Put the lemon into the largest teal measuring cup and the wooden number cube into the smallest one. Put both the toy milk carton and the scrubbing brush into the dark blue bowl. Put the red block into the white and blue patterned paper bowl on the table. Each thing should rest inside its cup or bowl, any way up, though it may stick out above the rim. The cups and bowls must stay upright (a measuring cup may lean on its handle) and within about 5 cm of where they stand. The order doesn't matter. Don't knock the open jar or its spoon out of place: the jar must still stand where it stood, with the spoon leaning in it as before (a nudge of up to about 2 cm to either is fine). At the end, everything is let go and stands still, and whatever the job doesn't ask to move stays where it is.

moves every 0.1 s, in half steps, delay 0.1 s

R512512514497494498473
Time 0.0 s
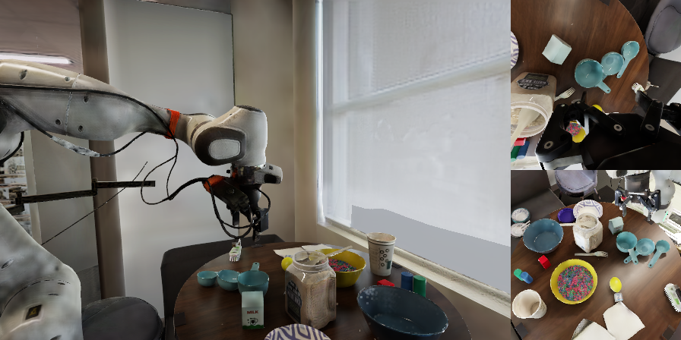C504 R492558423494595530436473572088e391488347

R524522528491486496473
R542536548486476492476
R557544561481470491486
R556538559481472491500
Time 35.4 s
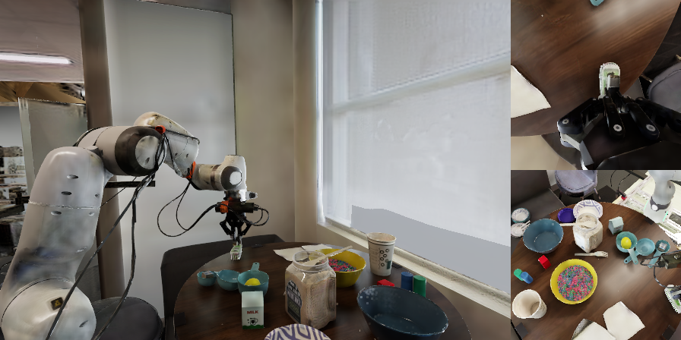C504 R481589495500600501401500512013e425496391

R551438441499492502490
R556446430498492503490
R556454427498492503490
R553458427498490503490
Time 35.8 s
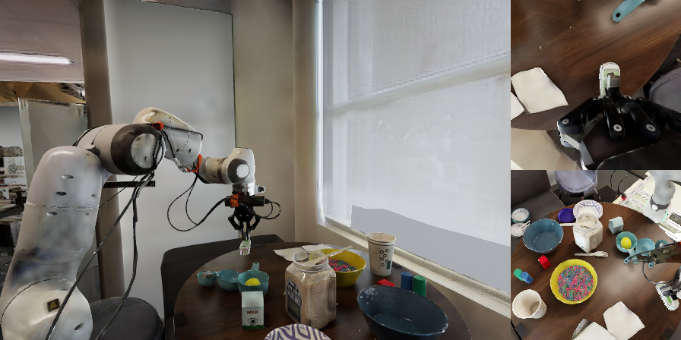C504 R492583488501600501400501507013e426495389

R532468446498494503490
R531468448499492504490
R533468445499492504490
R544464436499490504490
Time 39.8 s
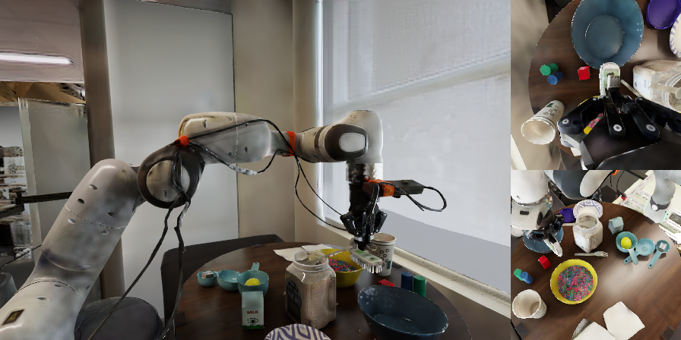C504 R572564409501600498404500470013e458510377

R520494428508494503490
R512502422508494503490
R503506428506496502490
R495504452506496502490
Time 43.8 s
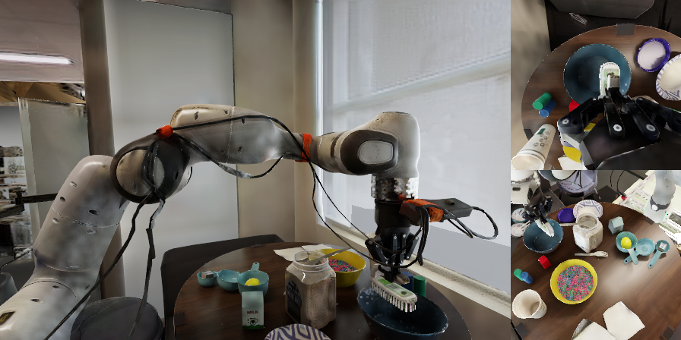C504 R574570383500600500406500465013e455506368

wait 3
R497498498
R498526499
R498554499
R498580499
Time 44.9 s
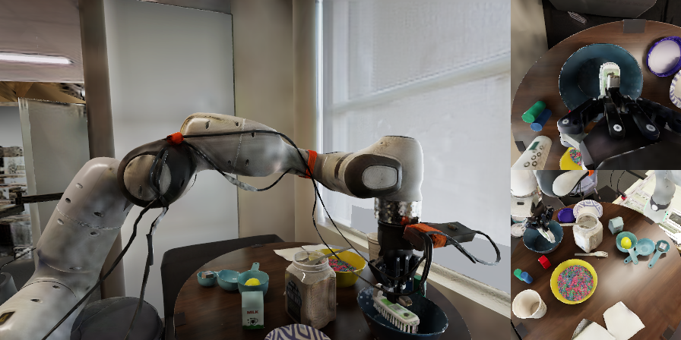C504 R576585383499600499406498465013e457508369

R489538502
R489526502
R490522503
R490516503
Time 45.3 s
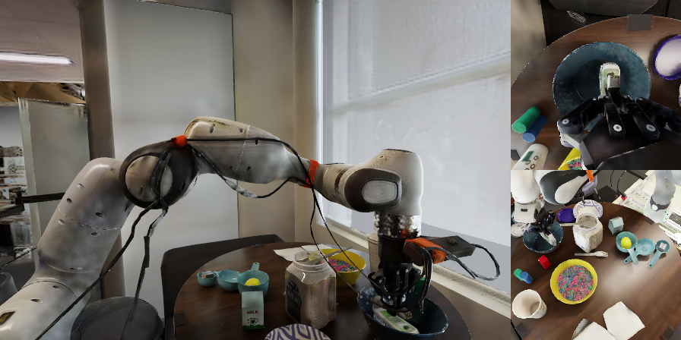C504 R575589383499600499406499465013e458508369

R492510501
R492506501
R492504501
R492504501501500498524
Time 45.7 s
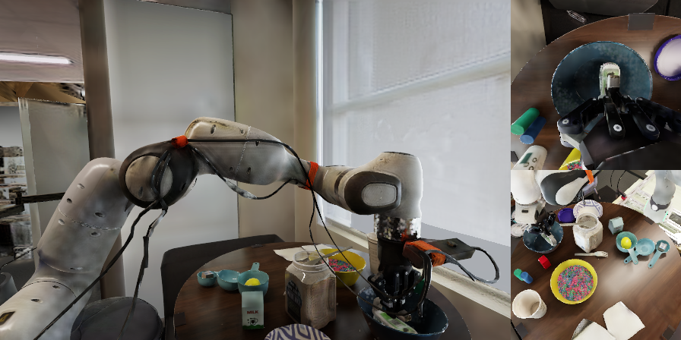C504 R575590383499600499406499465013e458508369

R492504501501500498524
R490504500501500498523
R489500502501500498513
R489498502
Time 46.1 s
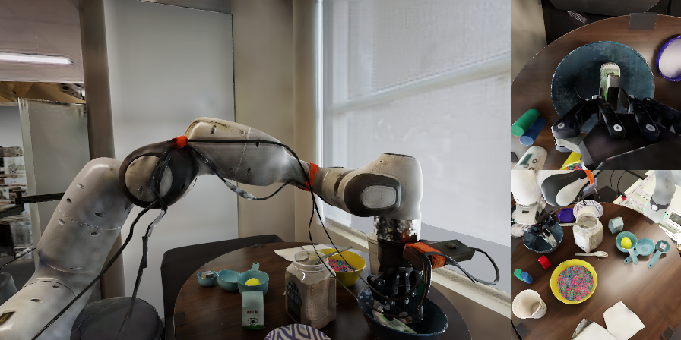C504 R575591383500600499406499465037e457508369

R492496501
R494496501
hold
hold
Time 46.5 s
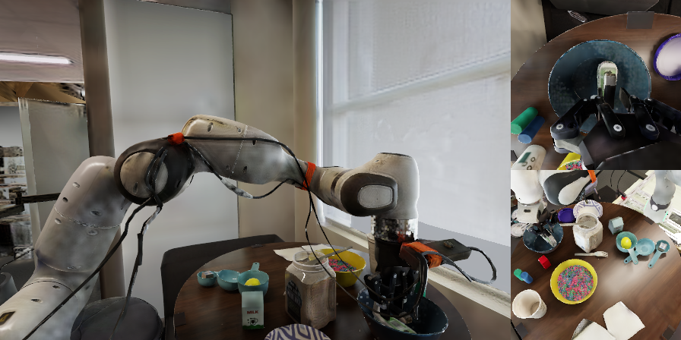C504 R574590383500600499406500465037e456507369

hold
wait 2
R504476501
R504452501
R528432523501512498500
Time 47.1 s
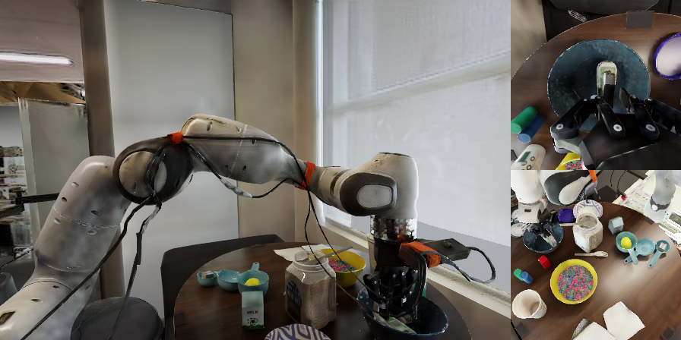C504 R574589383501600500406501465037e456507369

R548422543502524497500
R565438560504532495523
R579464572505536494523
R580490571504536495520
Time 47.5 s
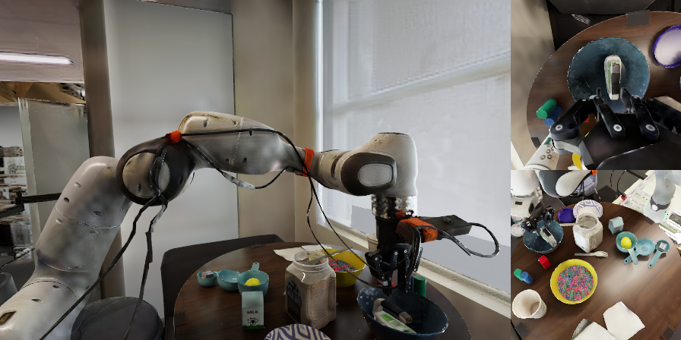C504 R580577389506600501403506477050e458509371

R569508578502538497511
R556514583502538497500
R543512581501536496500
R524514569500530497500
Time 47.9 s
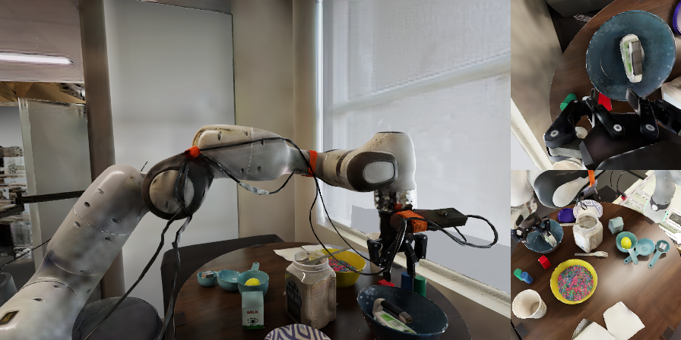C504 R588578401510600502401510494061e463515375

R511516553498522499500
R506518536497518500500
R507518525497516500500
R507516518496514499500
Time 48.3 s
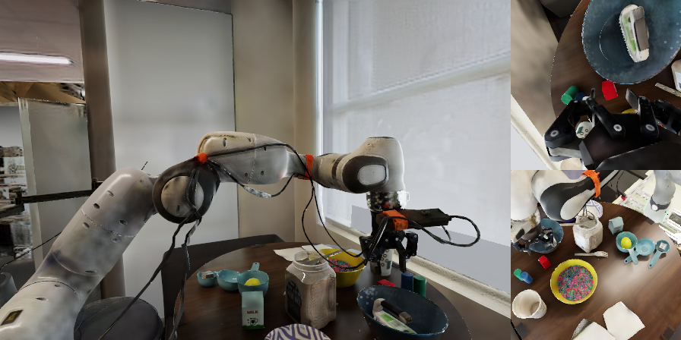C504 R587581409510600502400510503061e464518378

R508516516496512499500
R508516513496510499500
R508516513496508499500
R507516510496508499500
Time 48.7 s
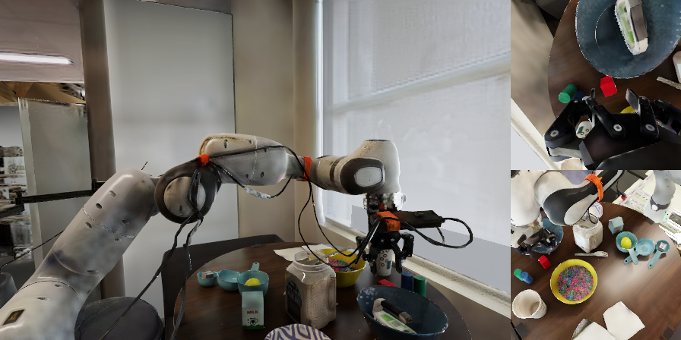C504 R586582412509600501401509506061e464518380

R509514509497508498500
R509512504497506498500
R508510499496506499500
R508508496496504499500
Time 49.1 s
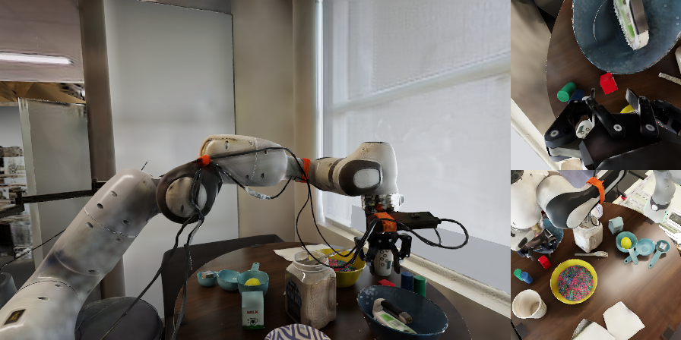C504 R586583414510600501401509508061e464518380

R508508496496504499500
R508508496496504499500
R508508496496504499500
R507506498
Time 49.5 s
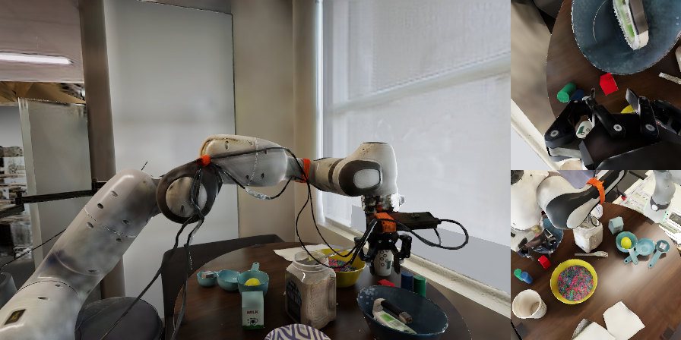C504 R586583413509600500401509509061e464519381

R507504498
R507500500
R506496499
R506496499
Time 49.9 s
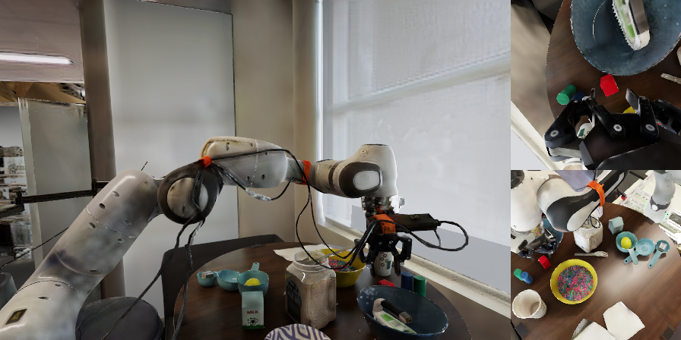C504 R587584413510600499401510510061e465519381

R502496497
hold
hold
R497502498
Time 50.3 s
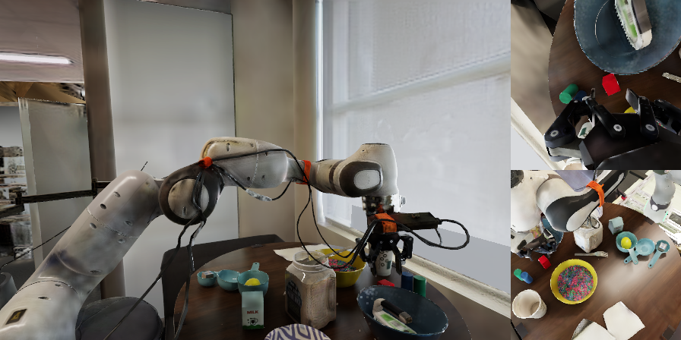C504 R588584413510599499401510510061e465520381

R497502498
R497500498
R497500498
R496500499
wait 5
R497522500500496500500
R497546500
R497558500
R500562503501494498500
R502552504502494497500
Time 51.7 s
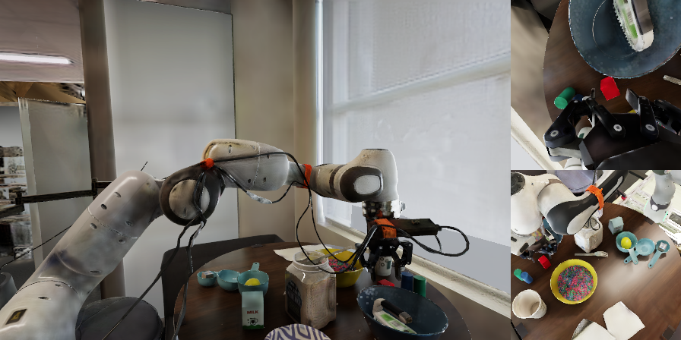C504 R587590413508600498401509510061e465520382

R502540504502494497500
R500524503502494497500
R502512501502494497500
R502506501501494496500
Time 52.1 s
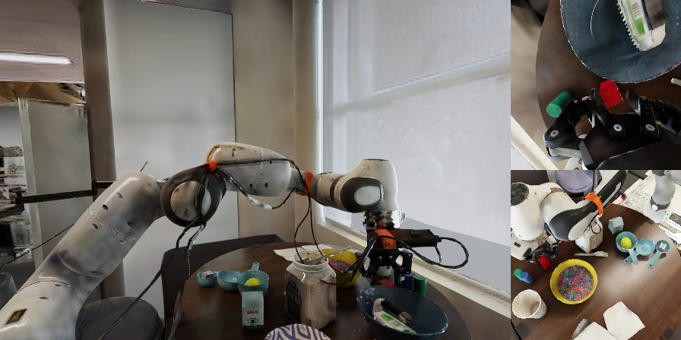C504 R587594413508600498401508510061e466521382

R503504502501494496500
R502504504502494497460
R502506504502494497460
R499504502502496497460
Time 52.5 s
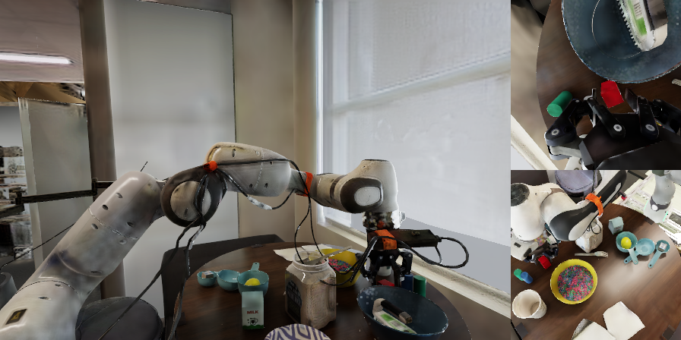C504 R587594413509600498401509508047e466521382

R497502500501498498460
R496502499501498498460
R494504498502500501462
R496504499502500501463
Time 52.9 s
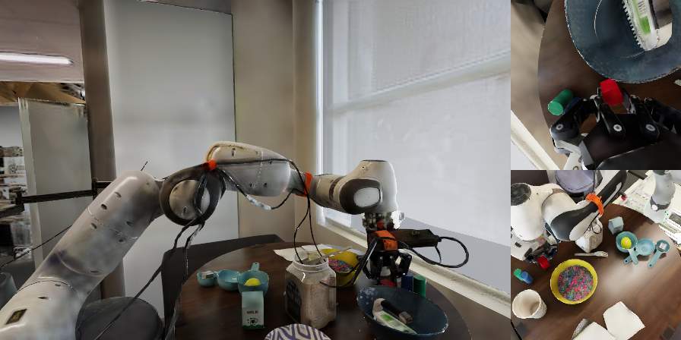C504 R588594413511599499401511507038e465520382

R496504499500500503463
R496504499
R496504499
R496504499
R496504499
R494480501
R493456502502502501490
R491422513506516502490
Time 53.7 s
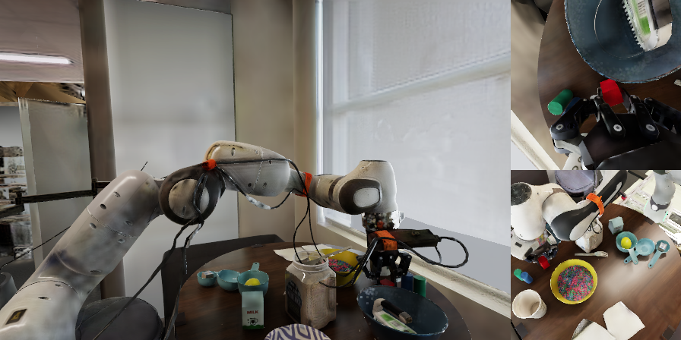C504 R587594413510600499401510507038e465519381

R492386524512528501490
R491370509515542503490
R490370490518550506490
R491394459515550506490
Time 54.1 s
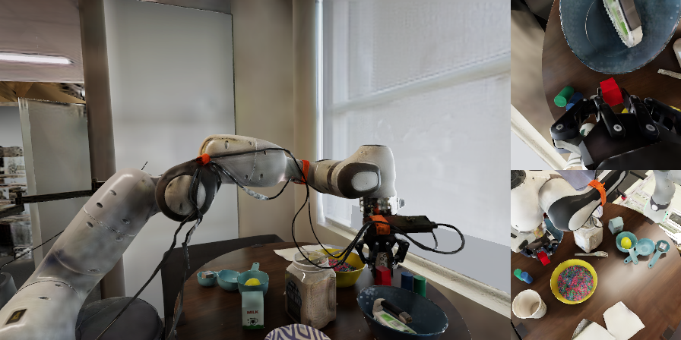C504 R584580414508600502403507522038e463517380

R491418434514548508490
R491438424511544508490
R483452421509544509490
R477460423507544510490
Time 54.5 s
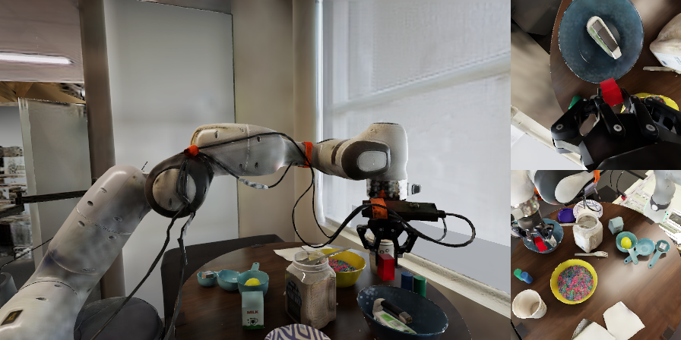C504 R582571401504600506409501542038e462514375

R469466430506542509490
R454474434506542509490
R442482438504542508490
R434484442505542506490
